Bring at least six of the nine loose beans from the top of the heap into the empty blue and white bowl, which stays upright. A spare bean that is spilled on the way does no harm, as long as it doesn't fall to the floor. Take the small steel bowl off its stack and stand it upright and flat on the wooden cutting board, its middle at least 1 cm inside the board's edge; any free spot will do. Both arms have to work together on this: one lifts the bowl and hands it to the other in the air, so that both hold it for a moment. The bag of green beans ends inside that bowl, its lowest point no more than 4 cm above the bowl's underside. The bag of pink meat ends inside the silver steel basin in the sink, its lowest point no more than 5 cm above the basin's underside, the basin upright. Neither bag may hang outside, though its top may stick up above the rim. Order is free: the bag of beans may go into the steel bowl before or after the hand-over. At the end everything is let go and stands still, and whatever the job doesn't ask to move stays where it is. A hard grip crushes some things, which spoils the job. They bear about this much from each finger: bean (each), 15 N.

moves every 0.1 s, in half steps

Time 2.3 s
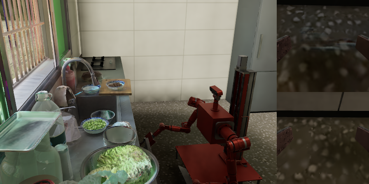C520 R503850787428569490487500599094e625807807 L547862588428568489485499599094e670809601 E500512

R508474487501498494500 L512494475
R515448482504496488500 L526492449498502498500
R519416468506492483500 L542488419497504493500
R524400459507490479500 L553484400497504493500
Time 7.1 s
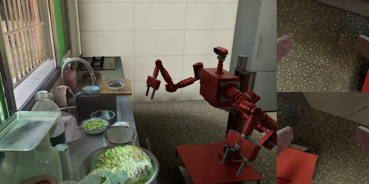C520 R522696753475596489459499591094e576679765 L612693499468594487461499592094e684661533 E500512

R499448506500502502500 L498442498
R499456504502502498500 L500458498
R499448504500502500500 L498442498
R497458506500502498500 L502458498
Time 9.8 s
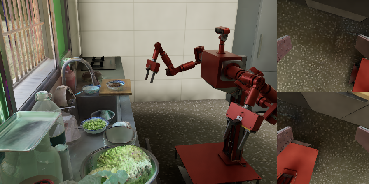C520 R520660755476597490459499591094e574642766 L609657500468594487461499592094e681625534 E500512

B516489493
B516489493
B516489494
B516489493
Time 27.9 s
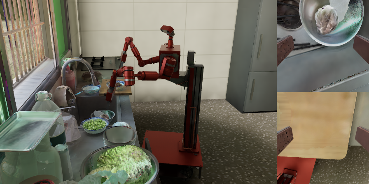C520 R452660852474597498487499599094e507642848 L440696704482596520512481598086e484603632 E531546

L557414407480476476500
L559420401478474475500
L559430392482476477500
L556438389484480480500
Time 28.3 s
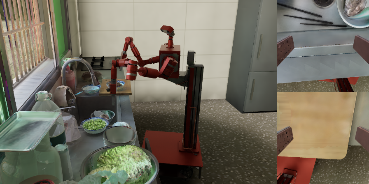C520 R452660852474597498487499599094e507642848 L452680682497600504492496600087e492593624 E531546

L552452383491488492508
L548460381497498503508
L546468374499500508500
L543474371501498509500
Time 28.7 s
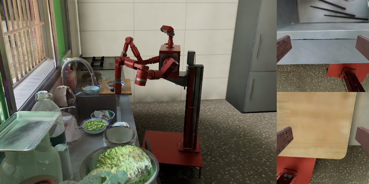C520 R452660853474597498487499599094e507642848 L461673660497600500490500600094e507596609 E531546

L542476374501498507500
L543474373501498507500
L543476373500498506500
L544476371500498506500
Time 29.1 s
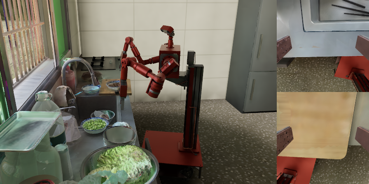C520 R452660853474597498487499599094e507642848 L472667628491600500491500600094e531614597 E531546

L545484372501498509500
L549490373501496509500
L551504374498494521500
L550516376497490533500
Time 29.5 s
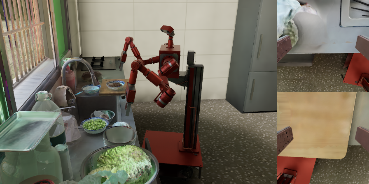C520 R452660853474597498487499599094e507642848 L481666601478598498489500599094e549632597 E531546

L551528383496488540500
L549534393496488542500
L539530417496490531500
L532524435497492523500
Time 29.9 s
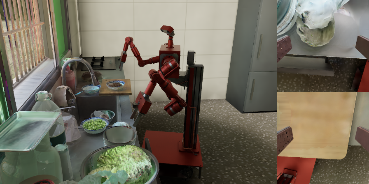C520 R452660852474597498487499599094e507642848 L491672580454589492482499598094e567651606 E531546

L516512468499496513500
L506504492
hold
hold
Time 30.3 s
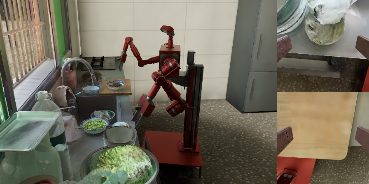C520 R451660852474597497487499599094e506642848 L493673577451587491481499598094e570654608 E531546

hold
L488516502498498499500
L478532500
L473544497
L471552496
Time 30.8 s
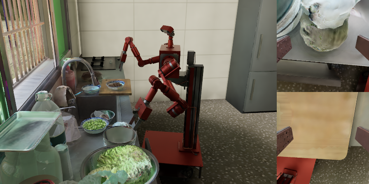C520 R451660852474597497487499599094e506642848 L488680577451587490480500598094e570656609 E531546

L476546496
L480538496
L483528495
L486524496
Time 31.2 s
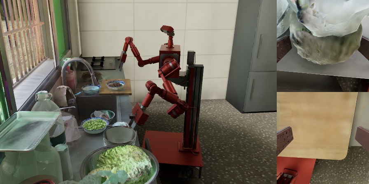C520 R451660852474597497487499599094e506642848 L484687576451587490480500598094e571657611 E531546

L494512499500498500460e495510507
L500502500500498500460e496508505
L500500500499500502460
L500500500500500500460
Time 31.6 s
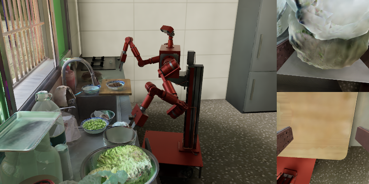C520 R451660852474597497487499599094e506642848 L483689576451586490479500598079e570658611 E531546

L500500500500500500460
L500500500500500500460
L499476508
L497452518
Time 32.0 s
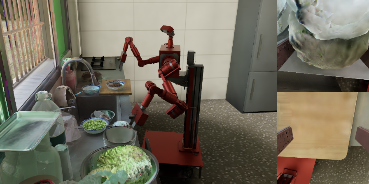C520 R451660852474597497487499599094e506642848 L484686577452587490479499598079e569657610 E531546

L494430519
L494414515
L489402506
L487398501
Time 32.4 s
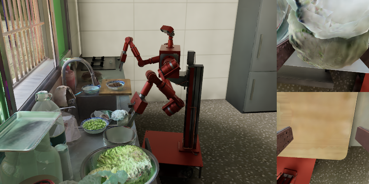C520 R451660852474597497487499599094e506642848 L482668580452587490479500598079e562650604 E531546

L488418502
L491432501
L496464500
L496488498
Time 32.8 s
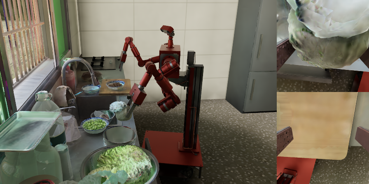C520 R451660852474597497487499599094e506642848 L481657580452587490479500598079e555643600 E531546

hold
hold
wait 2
L498498490503486499490
L495498481503472497490
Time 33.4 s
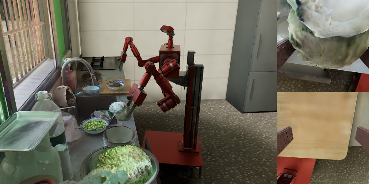C520 R451660852474597497487499599094e506642848 L480657578453587488472498596079e555642600 E531546

L493498471503460497490
L491498466504452495490
L490496461507446494490
L489496459507442494490
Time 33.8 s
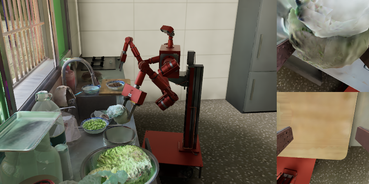C520 R451660852474597497487499599094e506642848 L479656572461589477442496581079e551637598 E531546

L489496459505442493490
L489494459505442493490
L489494459507444494490
L489496459507444494490
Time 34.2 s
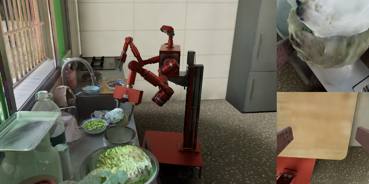C520 R451660852474597497487499599094e506642848 L477656562480593468410496543079e542626596 E531546

L489496460505442493490
L490498461505442493490
L492502468507444494490
L492506473507446494490
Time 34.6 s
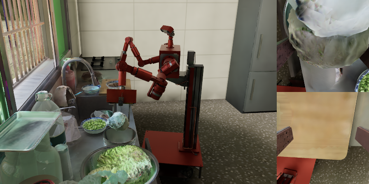C520 R452660852474597497487499599094e506642848 L475656555497595468400498505078e534615596 E531546

L493524475504464495490
L493544475502484496490
L498564484501492498490
L501574494
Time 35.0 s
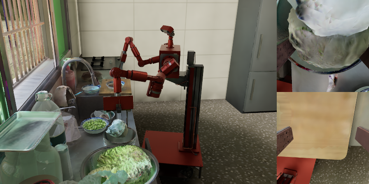C520 R452660852474597498487499599094e506642848 L473664550504595470401500487078e529611597 E531546

L503568499
L503558499
L501544498
L503534499
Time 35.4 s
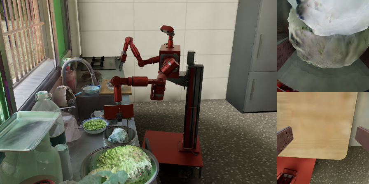C520 R452660852474597498487499599094e506642848 L474678550505595470401501487078e531614596 E531546

L503518499
L501504498
hold
hold
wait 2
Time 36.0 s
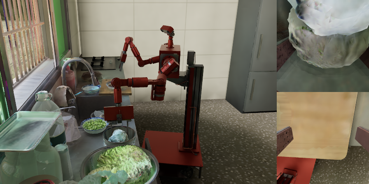C520 R452660852474597498487499599094e506642848 L474680550505595470401501487078e532615596 E531546

L500500500500500500514
L500500500500500500510
L500500500500500500506
hold
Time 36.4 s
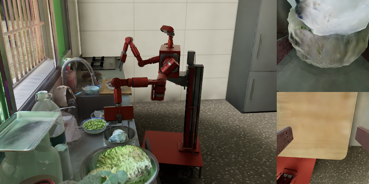C520 R452660852474597498487499599094e506642848 L474680550505595470401501487090e532615596 E531546

hold
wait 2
L498472510
L498444519
L495414526
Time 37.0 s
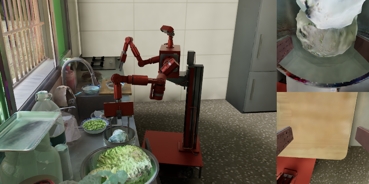C520 R452660852474597497487499599094e506642848 L474672552505595470401501487089e532615596 E531546

L496398531
L534424506506514516460
L574456479513526530460
L597500456519528536460
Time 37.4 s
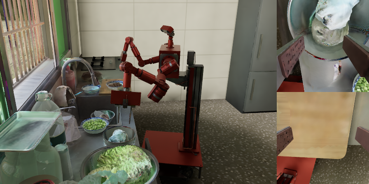C520 R452660853474597498488499599094e507642849 L479658553492596474400491498055e536620596 E531546

L595526444521530539479
L575534449517522533491
L551532461513516525500
L524518480508508512500
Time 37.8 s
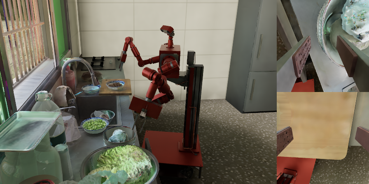C520 R451660852474597498487499599094e506642848 L498664542465593491407466514036e545633597 E531546

L504504495
hold
hold
hold
L490516498
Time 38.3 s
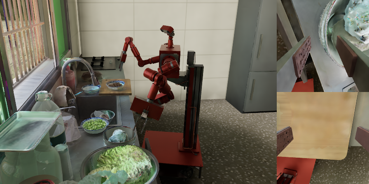C520 R451660852474597498487499599094e506642848 L497665542464593491407466514036e545634597 E531546

L480532496499502502500
L480540496
L482542497
L488536497
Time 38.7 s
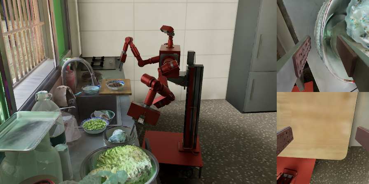C520 R451660852474597498487499599094e506642848 L493673541464593491407465515036e547636598 E531546

L490530498
L494514499500500500464
L500504500500500500464
L500500500500500500480
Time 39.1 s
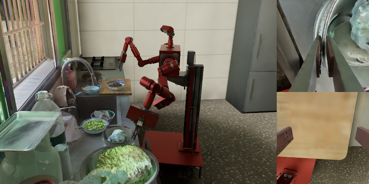C520 R451660852474597498487499599094e506642848 L492675540463593491408465514005e547638598 E531546

L500500500500500500495
hold
hold
hold
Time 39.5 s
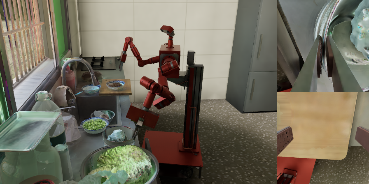C520 R451660852474597498487499599094e506642848 L492675540463592491408465514005e547638598 E531546

L500474500
L500450500
L498428499
L498418499
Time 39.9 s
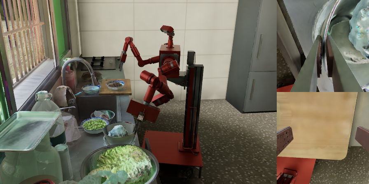C520 R451660852474597498487499599094e506642848 L493665541464593492407466514005e544632597 E531546

L496424498
L496438498
L498464499
L498488499
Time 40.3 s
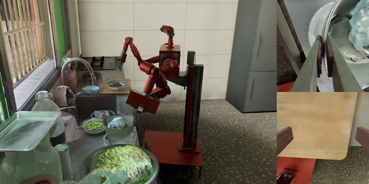C520 R451660852474597498487499599094e506642848 L493655541464593491407466514005e540625596 E531546

hold
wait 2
L488498528500512500496
L479496554500524500496
L470498585502536501496
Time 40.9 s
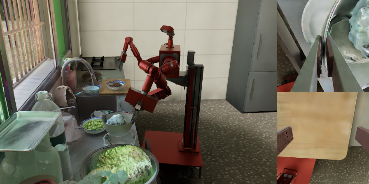C520 R451660852474597498487499599094e506642848 L490654549463593496410465526005e541626596 E531546

L464498604502544501496
L459496622503552499496
Re498502514 L459498626503554499496
Re497502516 L460498629502554501496
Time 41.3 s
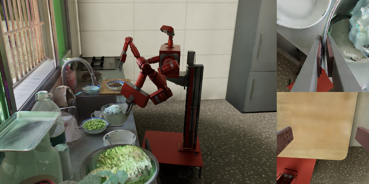C520 R451660852474597497487499599094e506642849 L481654575465593512426465557005e542629596 E531546

L461498631502556501496
L463498632503548499496
L465498633501538498496
R501494494497500503460 L469498633500532500496e485496500
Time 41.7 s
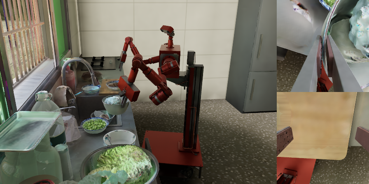C520 R451660852474596497487499599086e506642849 L473653603471593523448465578005e541627596 E531546

R499490487493502506460 L472500632500528500496e482490501
R499488482492502508462 L471498633501526503496
R500486480492502508480e501506507 L473498634500526500496
R499482478489502511491e501506509 L475500635500524500496
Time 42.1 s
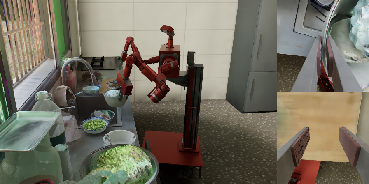C520 R451657848468594492488505599042e507643849 L467653632475593529464464586005e536621596 E531546

R497480477488502512500 L476500633500524500496
R497480471486502512500 L476500633500526500496
R498478469486502513500 L477502631500524500496
R497474466485504515500 L478502632500524500496
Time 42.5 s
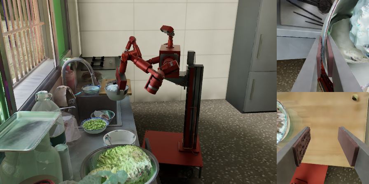C520 R451652842459590483490514599041e508644847 L461653661481592533481463591005e527603599 E531546

R497474462482504516500e508514497 L478500634498526499496
R498474460482502516500e508518501 L478500634498522499496
R499476462484502517500 L478500634500516500496
R499478461483504519500 L478500634500510500496
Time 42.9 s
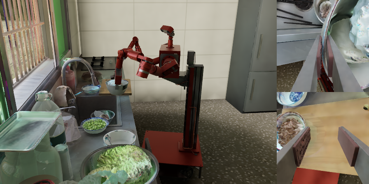C520 R450647834447580473490525596040e510647844 L457653689485592535494464593005e511582612 E531546

R500480459481504518500 L479500635
R502484455486502513500e513524501 L479500635
R503486453490500509500e506518511 L482500634
R501488457 L481498636500504500496
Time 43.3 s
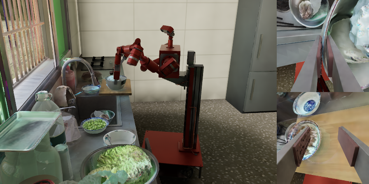C520 R450643826440573467489533594040e513652842 L452653714486593535494464593005e498570631 E531546

R504490456 L482502634
R504494456 L481502636
R504496460e495502511 L481500636498502499496
R504498465e492502523 L482498629
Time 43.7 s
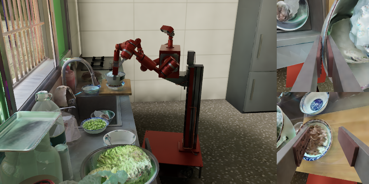C520 R451642816440572466489534593040e513651839 L447652746486593535496464593005e487566661 E531546

R503500473 L483500621500504500496
R504500476 L487502597
R503500477 L493502573
R501500487e495500517 L498502536
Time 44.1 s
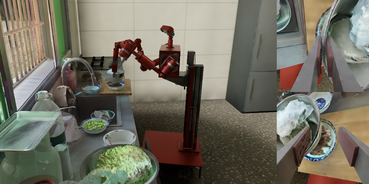C520 R452642811440572466488534593040e513651839 L445652765487593535498464593005e484569679 E531546

R502500496e493500521 L498500510
hold
hold
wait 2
R484516491
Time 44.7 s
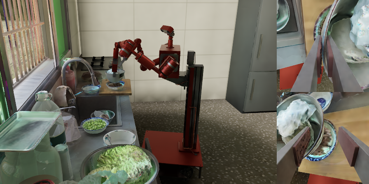C520 R451642811439572466489534593040e513652842 L445652766487593535498464593005e484569680 E531546

R470530483502502501500
R465540481
R464544478e506522522
R470536483e501516529
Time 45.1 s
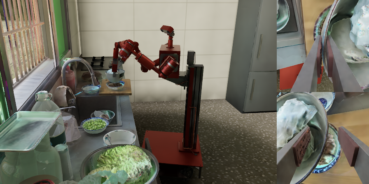C520 R444650806439572467489533594040e515656842 L445652766487593535498464593005e484569680 E531546

R477528492
R489514495500500500460
R499504497501500498460
R500500500500500500476
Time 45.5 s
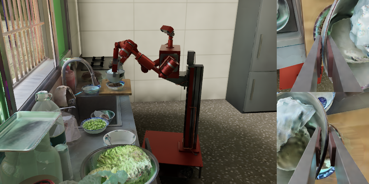C520 R442652805439572467490534594008e515657844 L445652766487593535498464593005e484569680 E531546

R499502502500498500492
R500502500502498501493
R500500500502498501493
hold
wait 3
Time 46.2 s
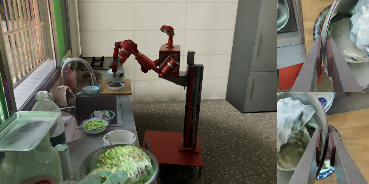C520 R442652805439572467490534593008e515657844 L445652766487593535497464593005e484569680 E531546

L500500500500500500536
L500500500500500500536
R501500498496504498495 L500500500500500500523
R498496499498502499495
